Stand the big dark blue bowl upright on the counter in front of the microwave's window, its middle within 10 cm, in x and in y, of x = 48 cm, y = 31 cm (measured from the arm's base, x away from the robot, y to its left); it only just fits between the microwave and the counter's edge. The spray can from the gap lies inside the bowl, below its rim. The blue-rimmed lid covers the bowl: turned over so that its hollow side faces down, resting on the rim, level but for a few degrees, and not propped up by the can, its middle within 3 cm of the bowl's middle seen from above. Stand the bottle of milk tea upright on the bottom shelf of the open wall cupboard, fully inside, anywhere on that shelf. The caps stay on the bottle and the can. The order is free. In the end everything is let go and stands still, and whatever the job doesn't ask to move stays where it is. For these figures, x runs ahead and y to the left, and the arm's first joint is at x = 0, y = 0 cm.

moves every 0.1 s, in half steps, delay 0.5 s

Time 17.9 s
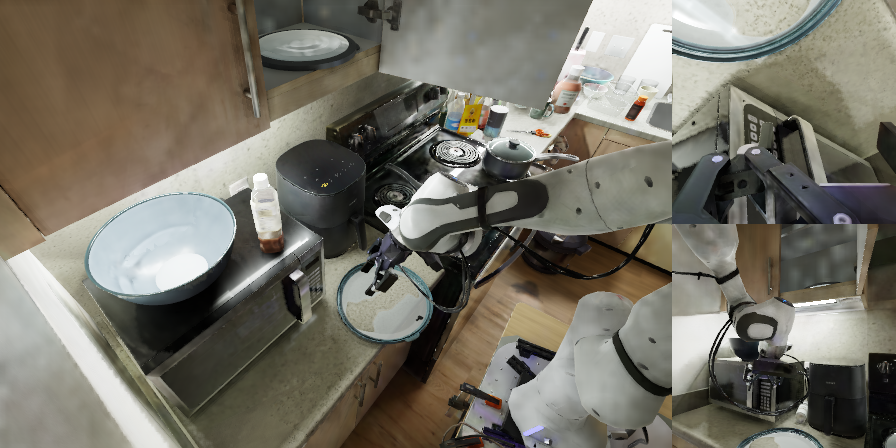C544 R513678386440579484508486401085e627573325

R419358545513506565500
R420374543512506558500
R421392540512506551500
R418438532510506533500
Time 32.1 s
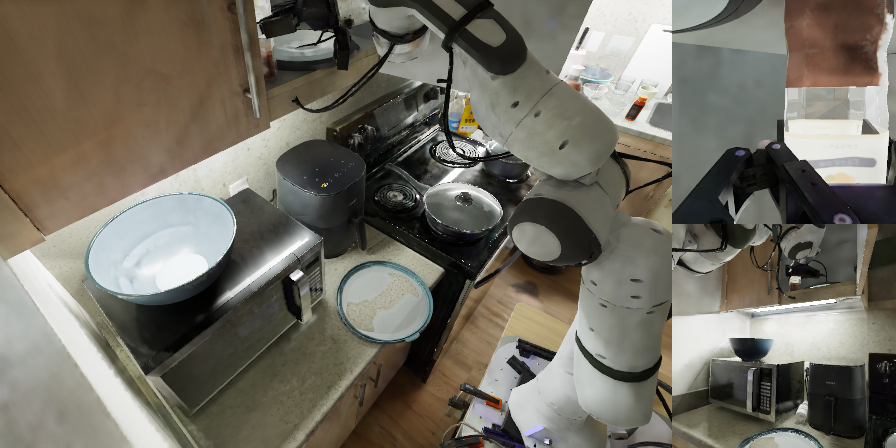C544 R457547430403524502498500400056e589587349

R504492500499502502506
R504492500
R504494500
R504494500
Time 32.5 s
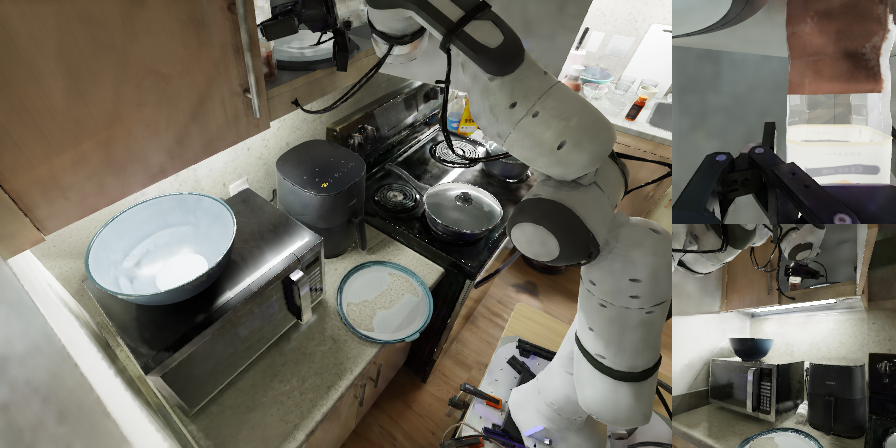C544 R457548430403525502498500400082e589587349

R503496499
R503498497
hold
hold
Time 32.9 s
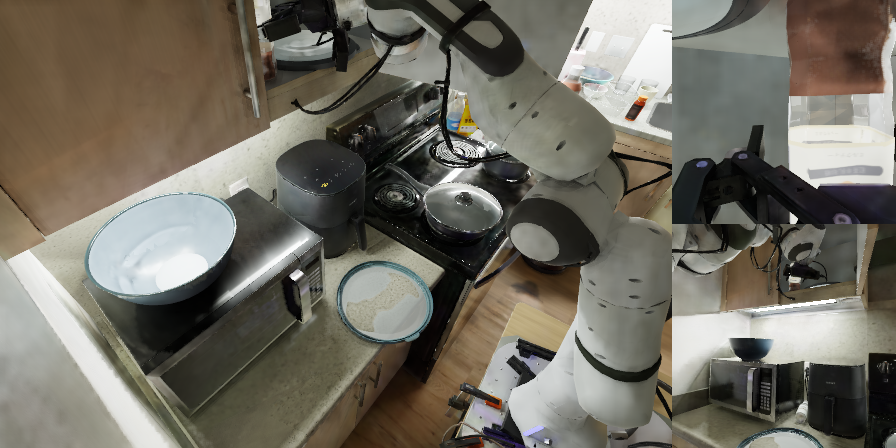C544 R457548430403525502497499400088e589587349

R501504498
R499504497
R499504497
R499504497
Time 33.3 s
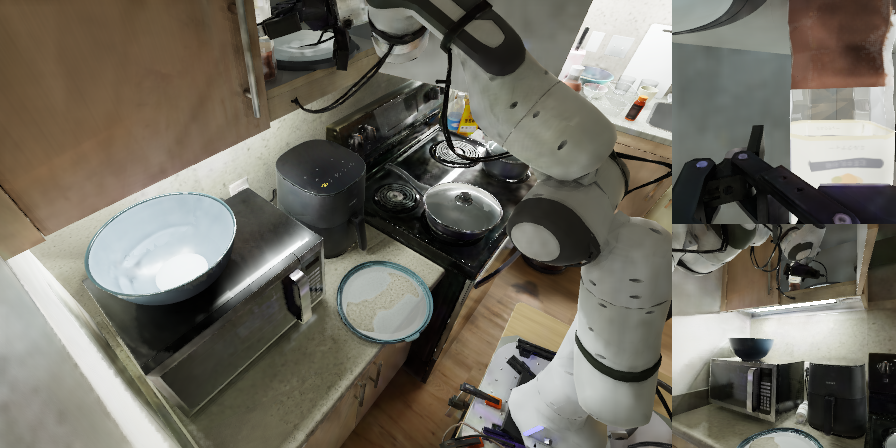C544 R457547431403524503497500400088e589587349

hold
hold
hold
hold
hold
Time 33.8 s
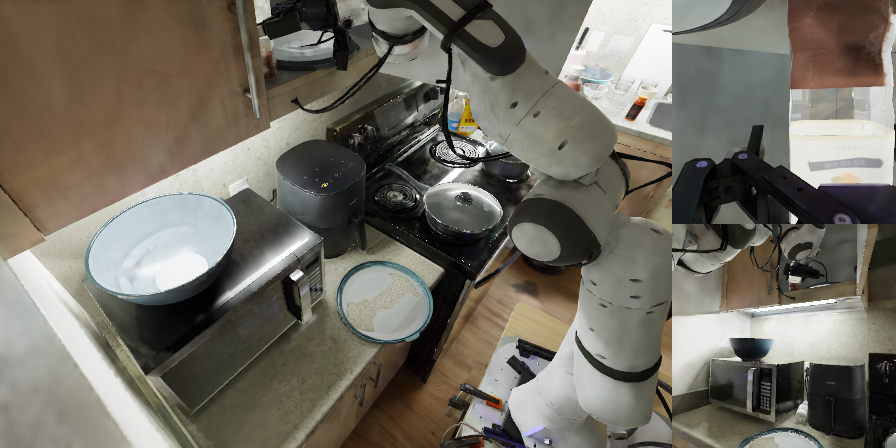C544 R457548430403524503497499400088e589587349

hold
R544488500
R589478498
R629468496
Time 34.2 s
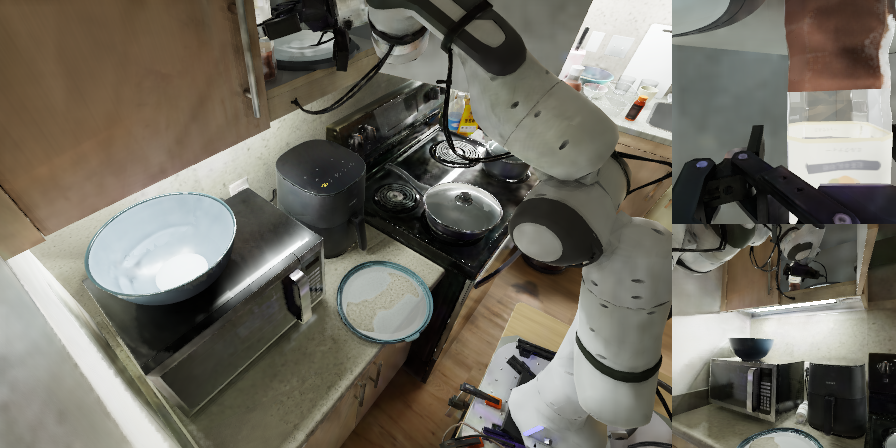C544 R457548430403524503497499400088e590586348

R653464491
R651478475505494493500
R641494462507490488500
R597534425519482476495
R558566394531476464495
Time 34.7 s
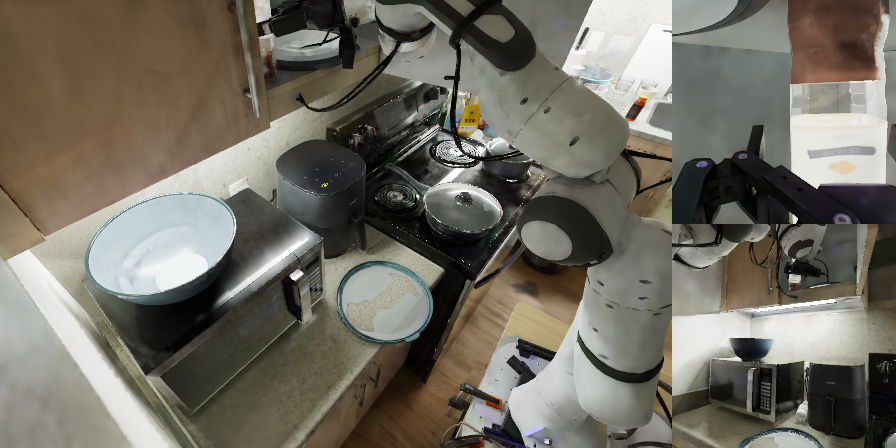C544 R467543432403523505495499400088e597582345

R521590367540472454492
R500600351544470450500
R495602347547468449491
R499602353547468449500
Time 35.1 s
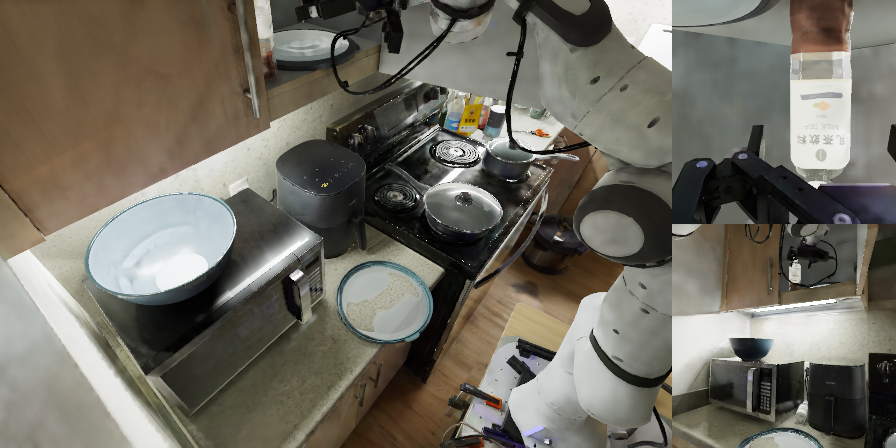C544 R486541427404529504498505400084e610576338

R502602361547470449492
R501602369547472449500
R490604380543474451492
R477604389540476454500
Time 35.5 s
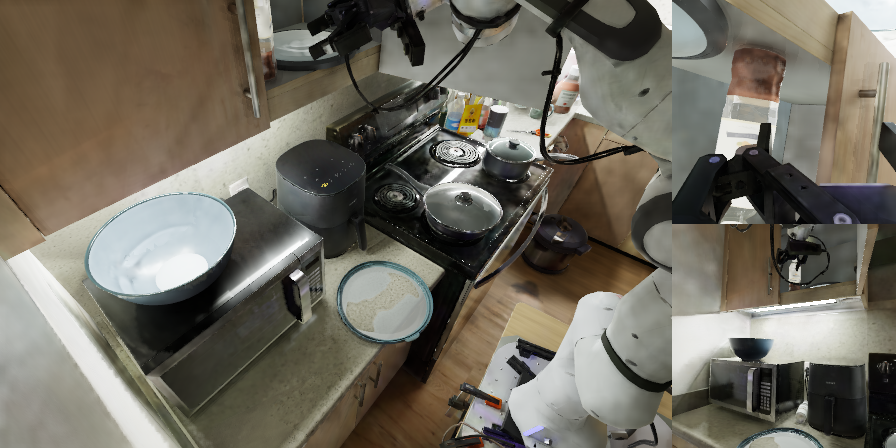C544 R486553408413550500512523403077e618574331

R460606403536480459495
R447608413532484462500
R428610426528488466500
R410612436525490469500
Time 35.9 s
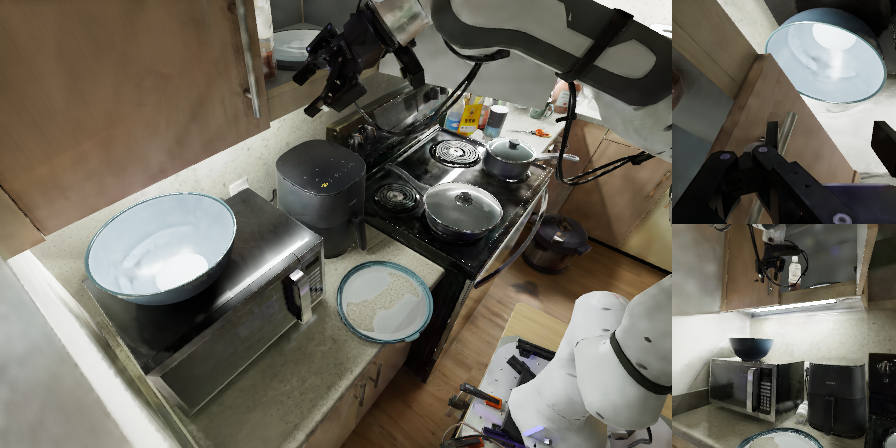C544 R483570383431572504537541417067e622573325

R395614445524492471500
R387614450523492473500
R378608450522492475495
R371602452521492477495
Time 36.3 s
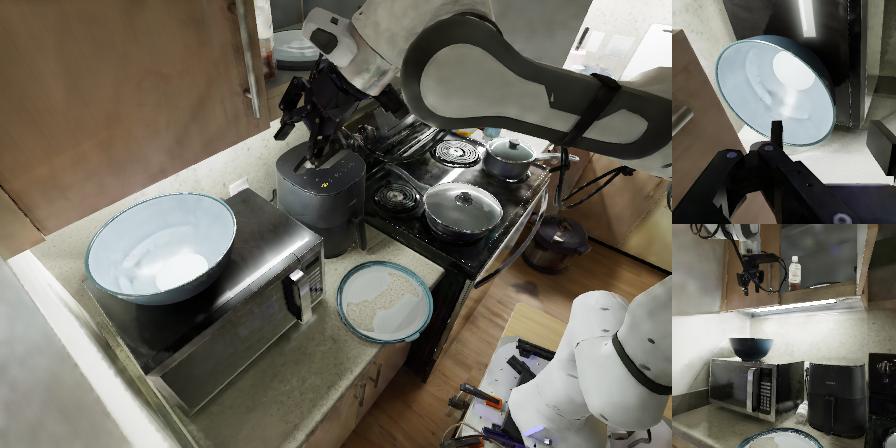C544 R476587366445583512554546430063e618573323

R374594464518494479495
R380590475515498480500
R396572509508502486500
R408558536503504493500
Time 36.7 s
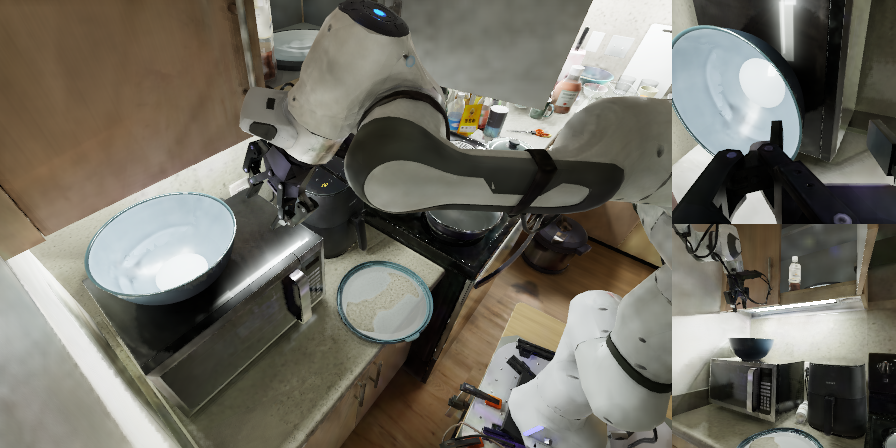C544 R463606354457588520566546441060e607575324

R435530543500506496500
R458510540499508497500
R475494533498508499500
R485490528498506499500
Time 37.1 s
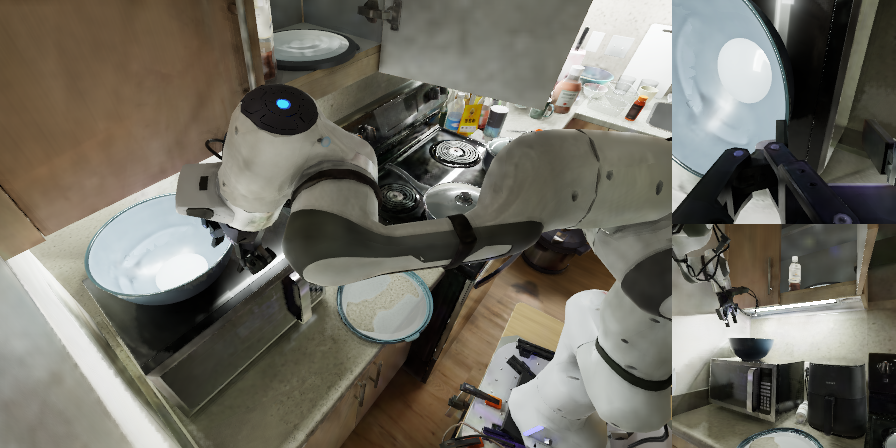C544 R449620347463589525573545449057e594580325

R491492526499506497500
R491496526499506497500
R488496523
R486492518
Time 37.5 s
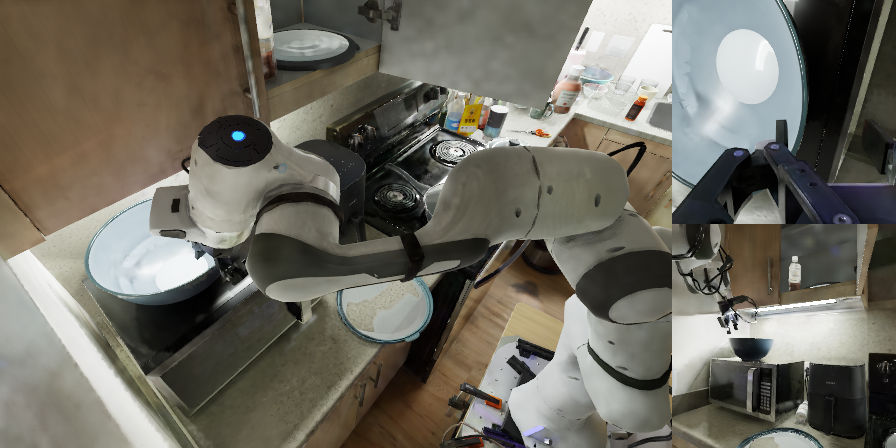C544 R442624349464590526573545449057e585584326

R489490510
R495490502
R499492497
R502496495
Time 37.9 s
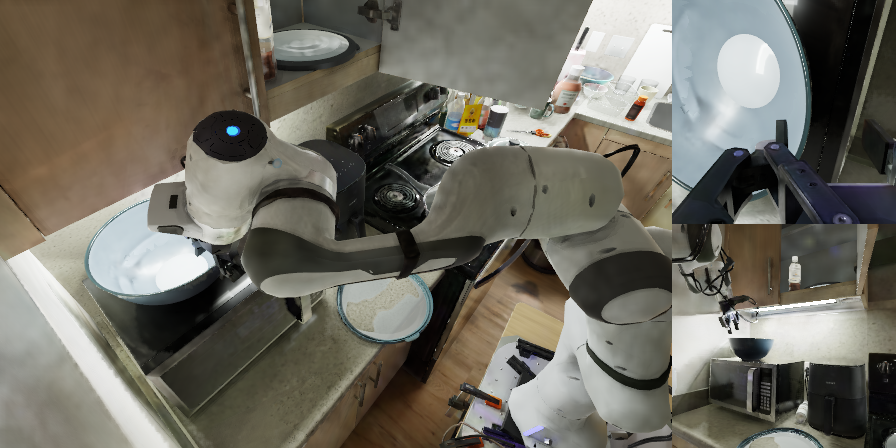C544 R442625351466590526573543447057e584585327

R504498495
R504502495
R504502495
R503502497
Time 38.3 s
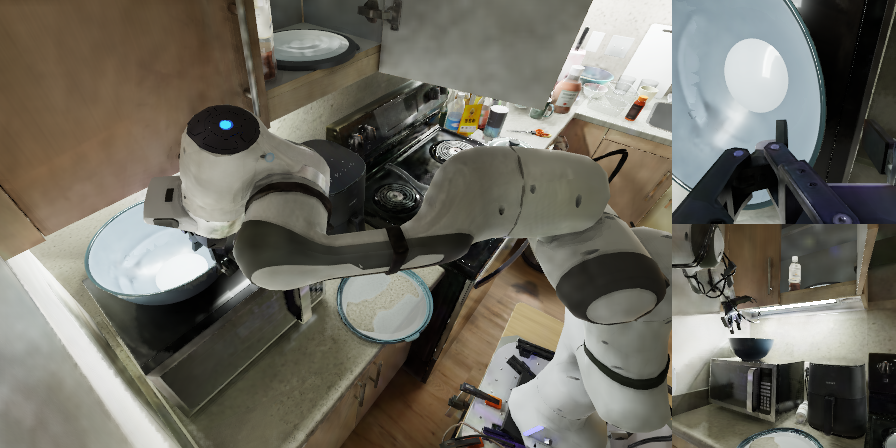C544 R441623353465590526572544446057e582586327

R505502498
R504502500
R504502500
R504502500
R504502500
R504500500
R504500500
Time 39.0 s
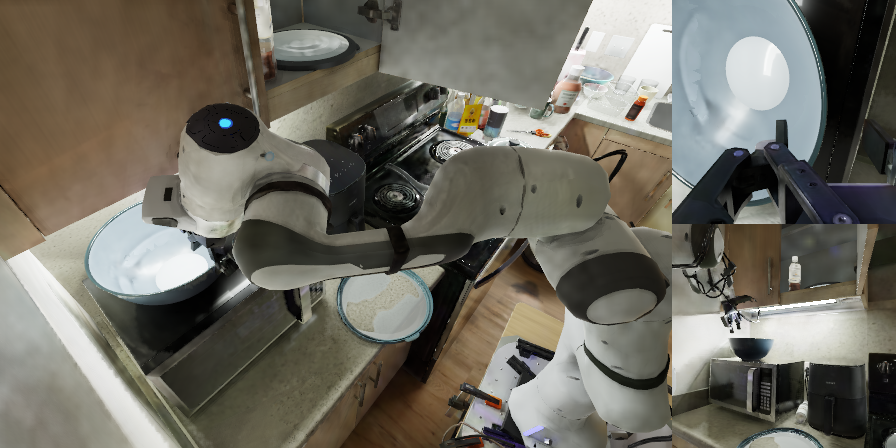C544 R441623352465590526572544447057e582586327

R504498500
R504498500
R503498499
hold
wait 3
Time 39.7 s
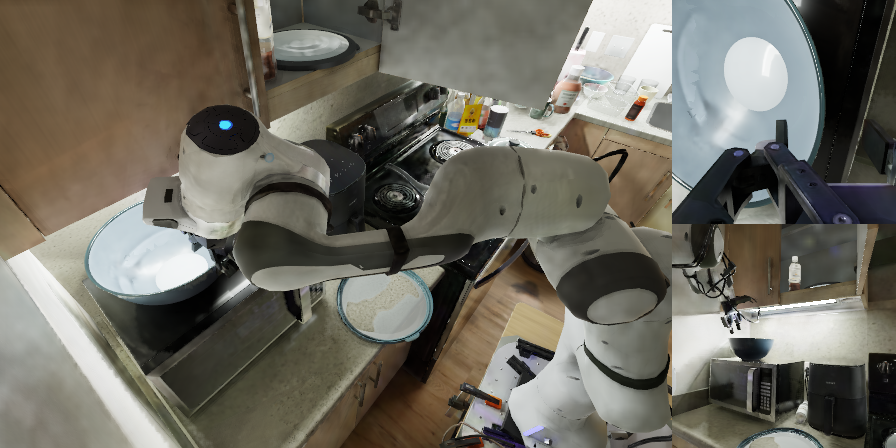C544 R441624352465590526573543447057e582586327

hold
R487488481498516499500
R477476459496532498500
R476476461497528497500
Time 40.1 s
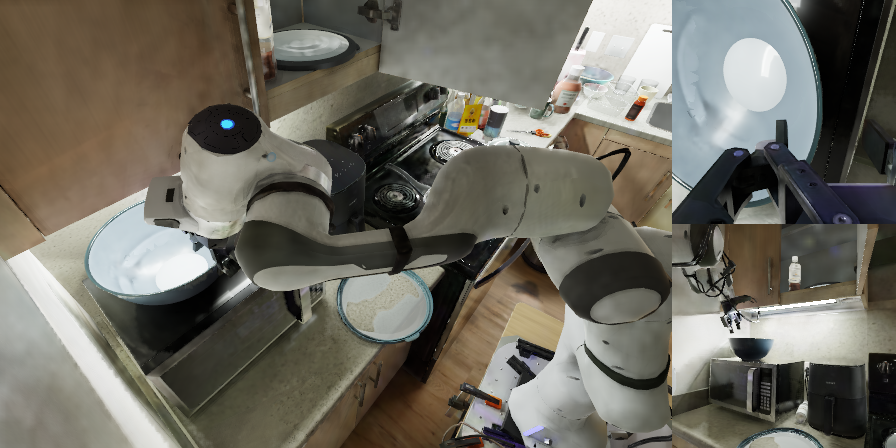C544 R442624352466590526572543446057e582586326

R472484470496518498500
R463522499498508499500
R459554523
R457576533
R452586534
R457580529
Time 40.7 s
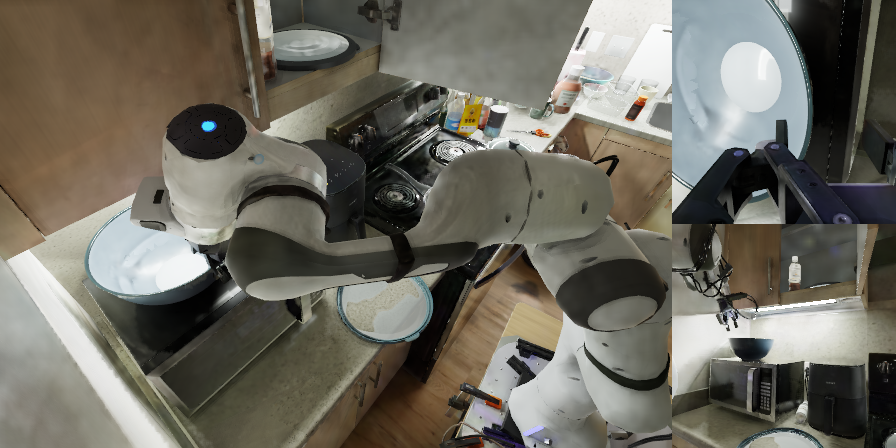C544 R442620346469591529566542438057e579588325

R463568525
R473542517
R480520511
R486506507
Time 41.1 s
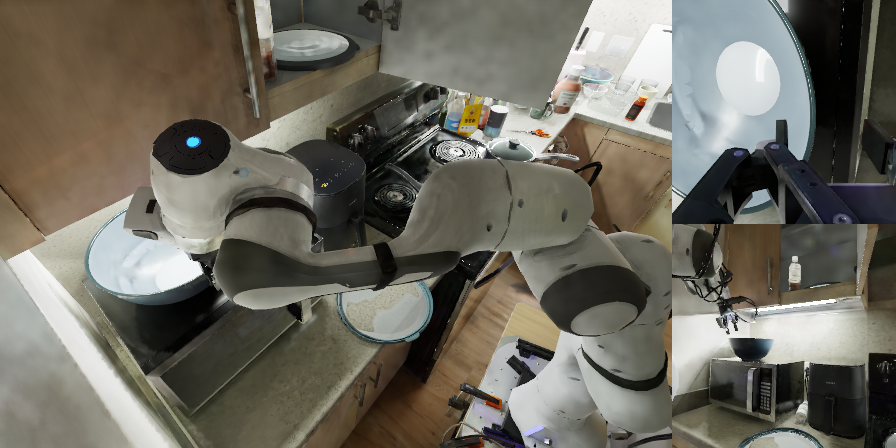C544 R437630350471591529565541436057e575591326

R487502505
R487502505
R489502506
R489502506
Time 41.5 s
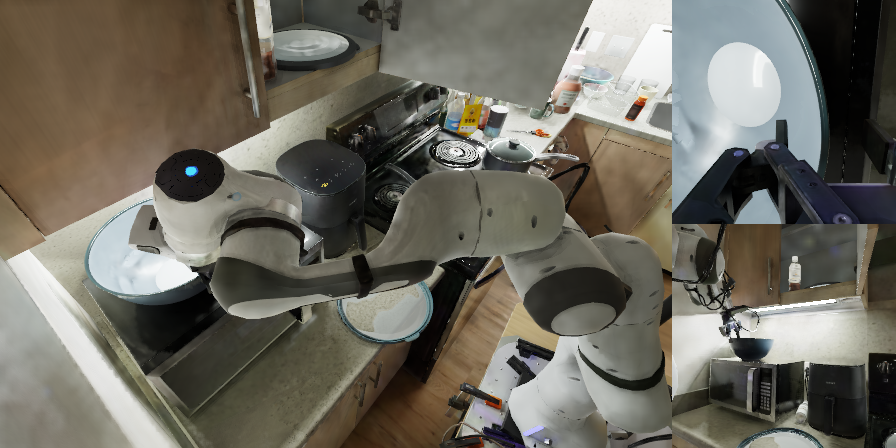C544 R435637352471591529565541436057e573593327

R489504504
R490504502
R493502501498500499460
R494498499498500499460
R496498498500500500460
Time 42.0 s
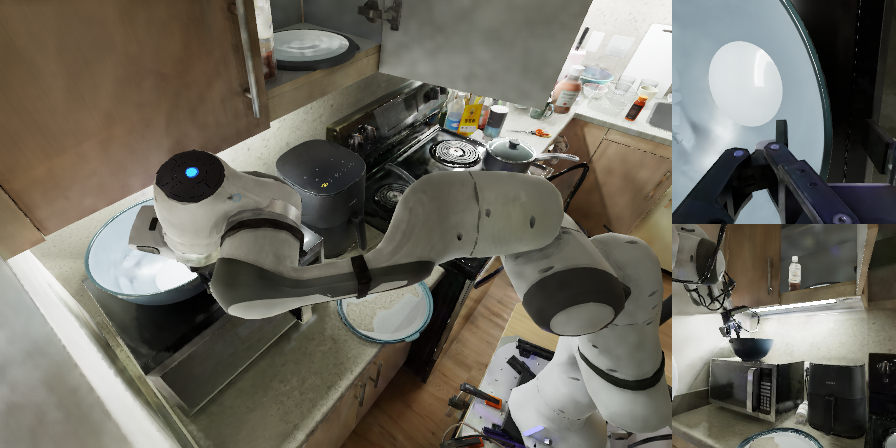C544 R434637352471591529565542436057e573593327

R501498498498500499460
R503498497499500497466
R503500497499500497476
R503500497499500497485
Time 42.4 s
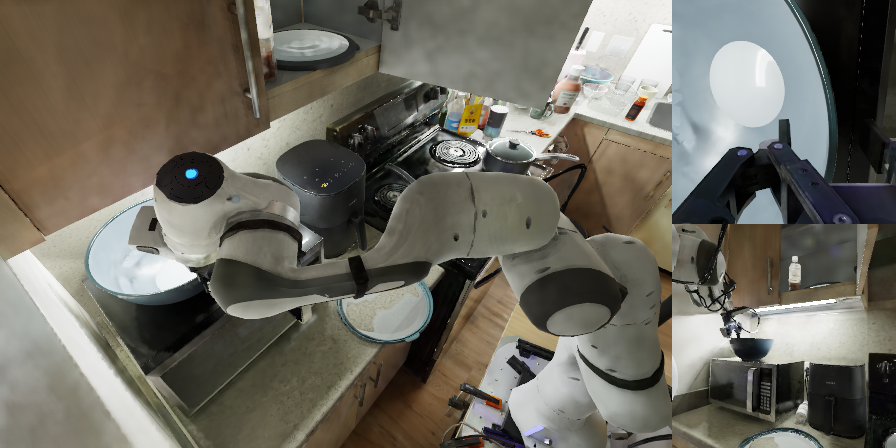C544 R433637353470591529565542436039e572593327

R502498496500500500491
R500490496499498502492
R500488496499498502493
R502490496499498502493
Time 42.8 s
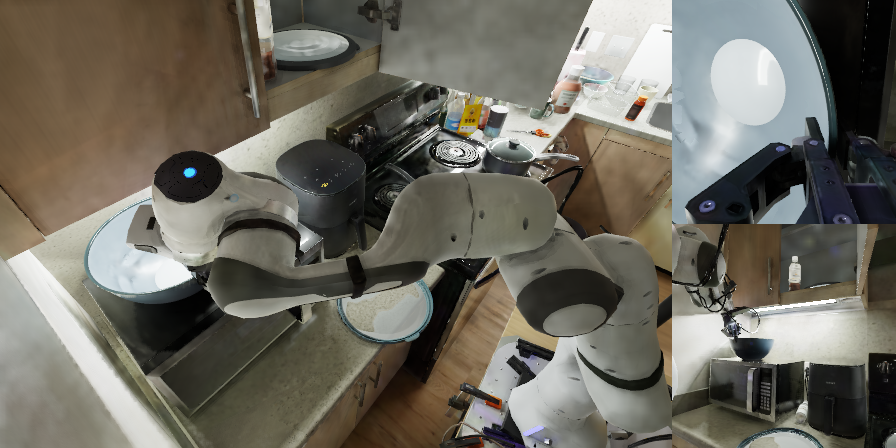C544 R433637353470591529564542436009e572594327

R502492496
R503494497
R503496499
R504498500
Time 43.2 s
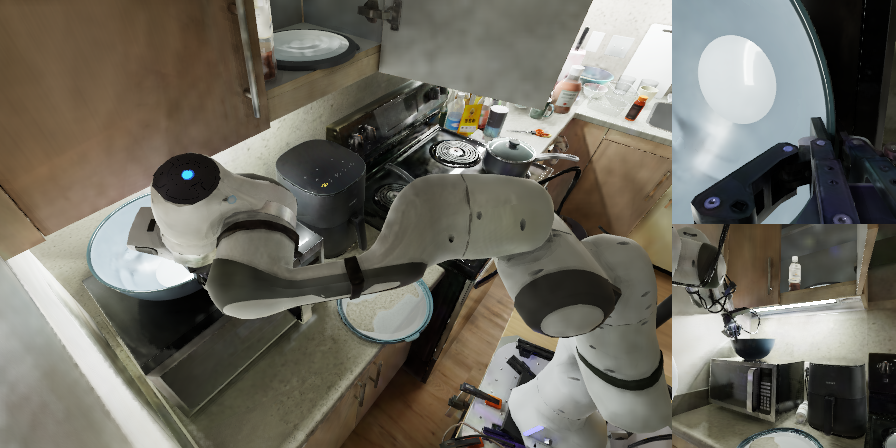C544 R433638353471591529565541436007e571594327

R505490498
R508482497
R509476495
R511474494
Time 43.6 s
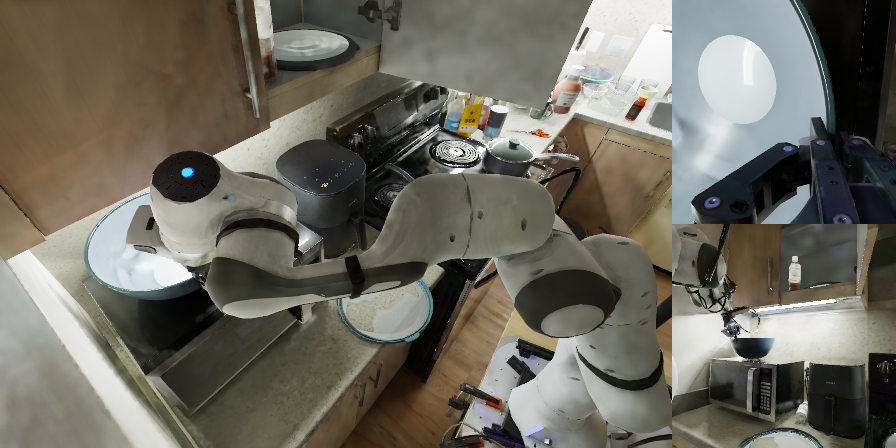C544 R433637352471591529565541436007e571594327

R511482496
R508490497
R505498498
R505502498
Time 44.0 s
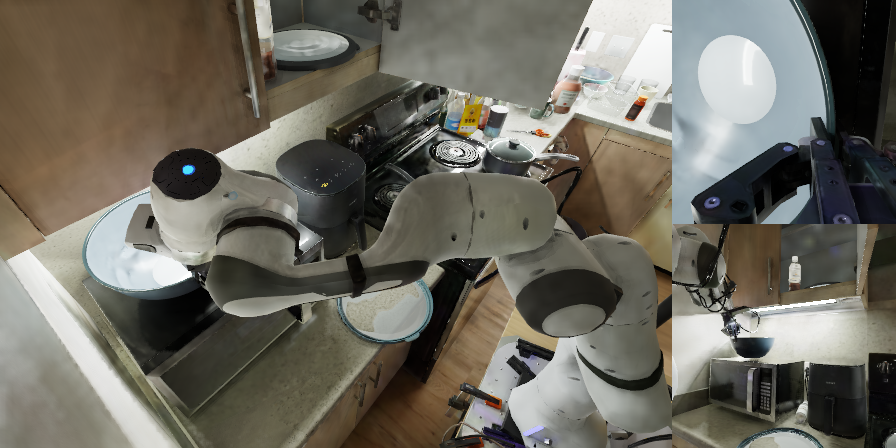C544 R433635352470591529565542436007e572594327

R503502499
R503502499
hold
hold
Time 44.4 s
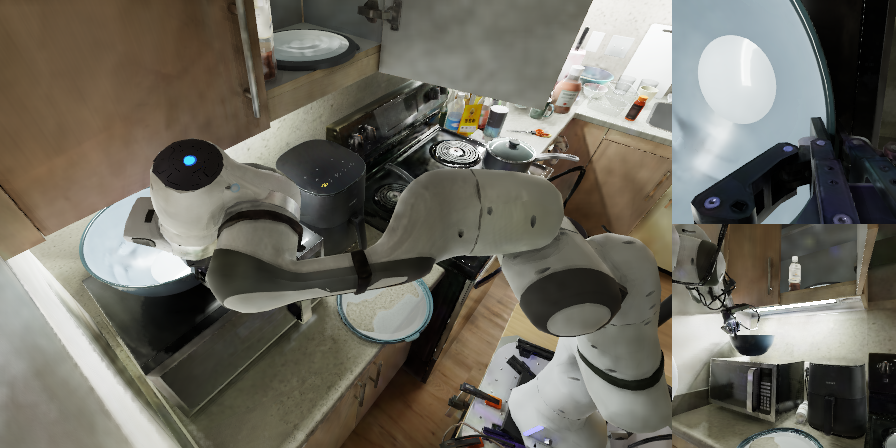C544 R434633352470591529565542436007e572593327

hold
hold
hold
hold
hold
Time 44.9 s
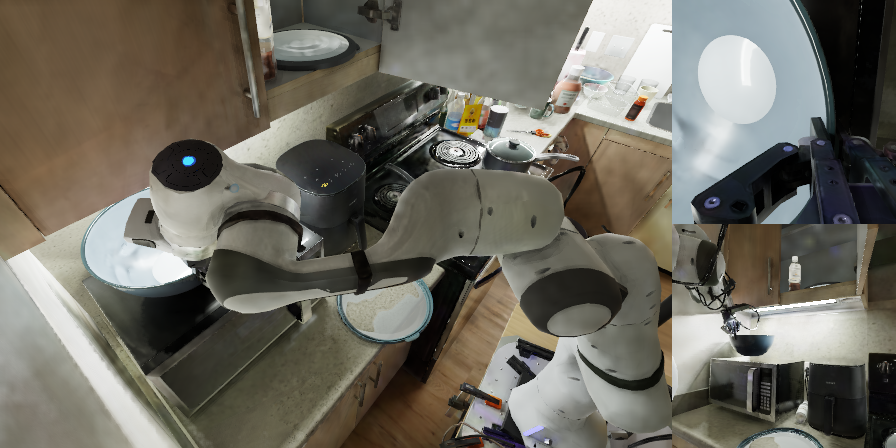C544 R434633351470591529565541436007e573593327

R537500477501500498493
R575498454499496497493
R613496432498496495493
R639494419497494497493
R653494417496496498493
R659500417498496499493
R664508422498496499493
R666514422499494502493
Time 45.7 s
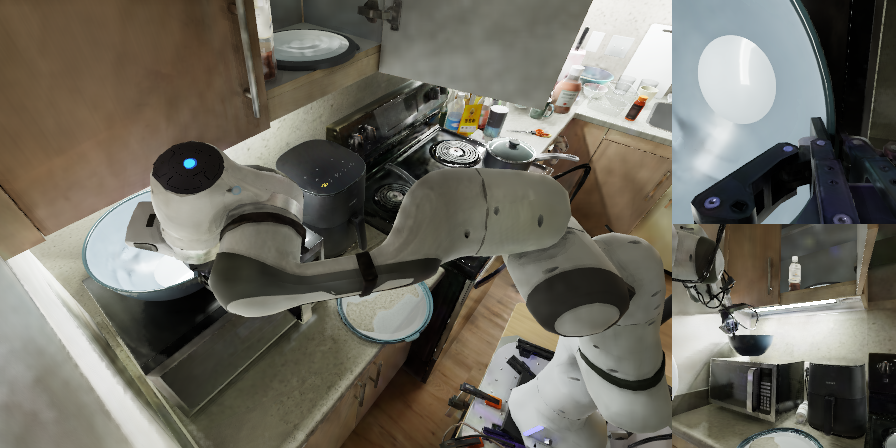C544 R439633347472592528567539437007e578589326

R667518423498492504493
R668520426500492504493
R670522427502490505493
R667522429501490507493
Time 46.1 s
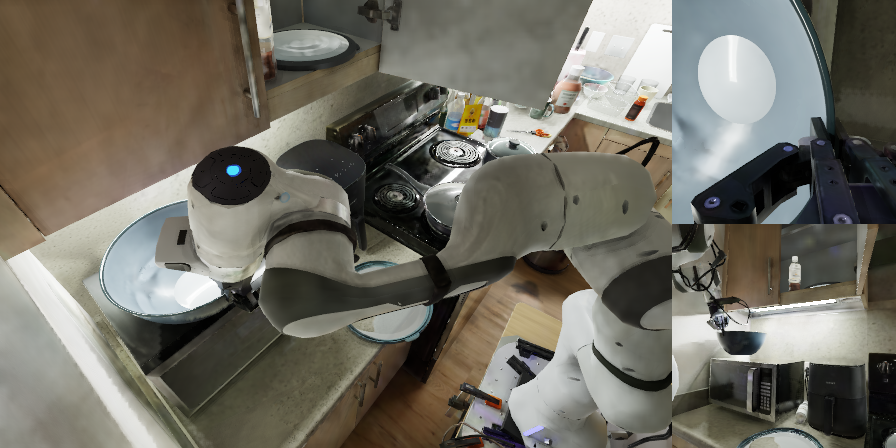C544 R460630333474593524572535440007e597579321

R655534435501490507493
R646546442501490507493
R623568454501492507493
R607584462501492507493
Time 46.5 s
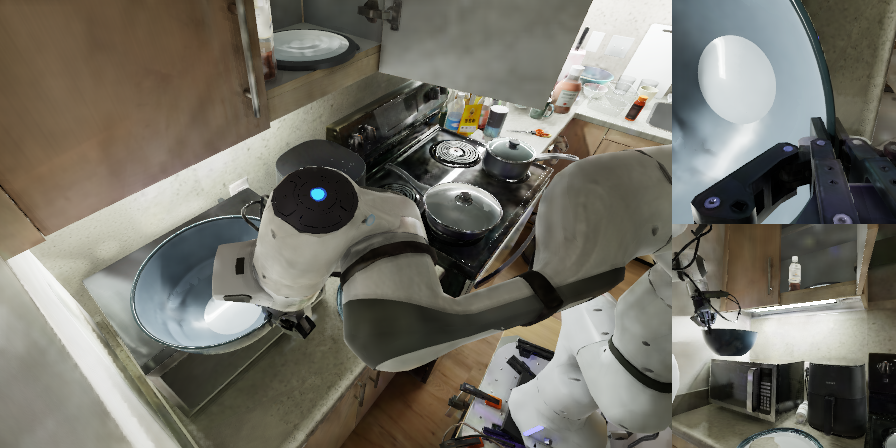C544 R478630322474594522575534444007e615574318

R582608473501494507493
R565624481501498507493
R545644492501500507493
R531658499501502507493
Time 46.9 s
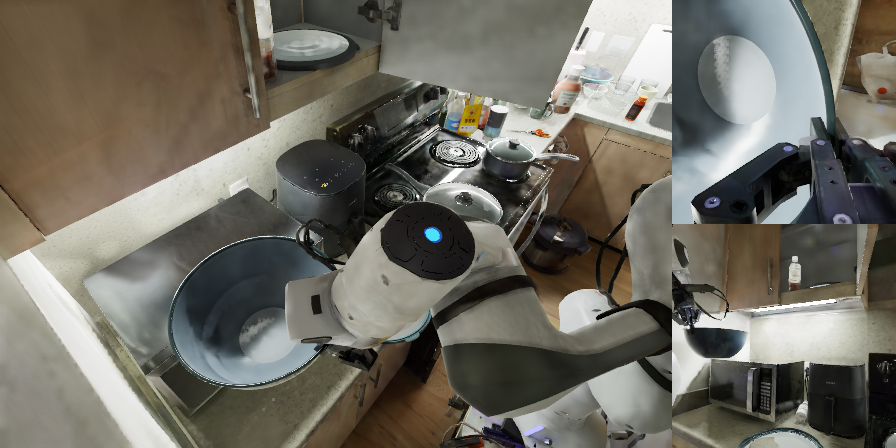C544 R498634311473594520578534448007e634573316

R520668504501504507493
R512674507502504505493
R504674511504504506493
R499674513504504506493
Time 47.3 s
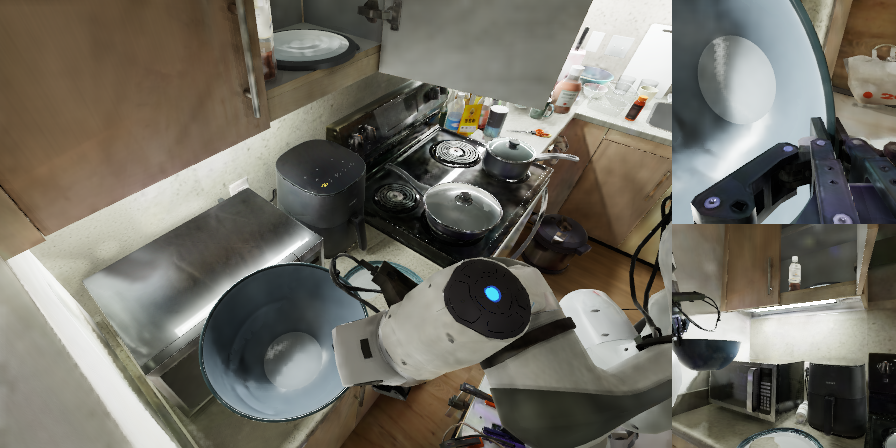C544 R508652306471594519581534452007e643574315

R494664515502504505493
R491654516
R492632514
R491616509
